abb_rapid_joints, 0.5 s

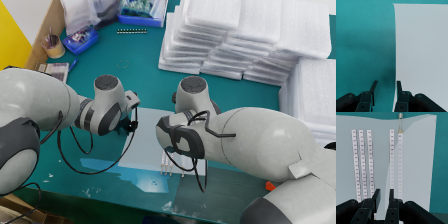R joints 43 18 -11 -130 8 147 25, 453 -50 79, 0 0 -100, 2 -100 0, 19. L joints -28 19 10 -140 -7 157 -16, 461 202 26, 0 0 -100, 5 -100 0, 34. Camera 73 -45 954, 48 7 -87, 15 -99 0
T_ROB_R: MoveAbsJ [43.5,17.5,-10.8,-129.5,7.5,146.6,25.0], vmax, fine, tool0;
T_ROB_R: g_MoveTo 19.4;
T_ROB_L: MoveAbsJ [-27.7,18.6,9.8,-139.7,-6.7,157.2,-15.9], vmax, fine, tool0;
T_ROB_L: g_MoveTo 33.7;

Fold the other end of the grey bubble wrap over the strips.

T_ROB_R: MoveAbsJ [43.0,8.1,-15.3,-139.6,5.6,147.4,35.2], vmax, fine, tool0;
T_ROB_R: g_MoveTo 66.4;
T_ROB_L: MoveAbsJ [-27.5,19.6,9.4,-139.3,-7.0,157.6,-15.7], vmax, fine, tool0;
T_ROB_L: g_MoveTo 0.2;
